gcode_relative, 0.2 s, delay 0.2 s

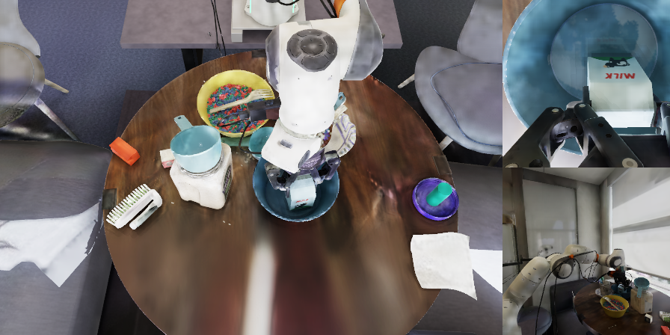R 784 37 55, 17 4 -98, -20 98 1, 51. Camera 1109 -60 798, -45 0 -89, -1 100 0

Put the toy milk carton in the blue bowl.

G91 G1 X-0.4 Y-0.1 Z-0.1 A0.0 B0.0 C0.0 S11.3
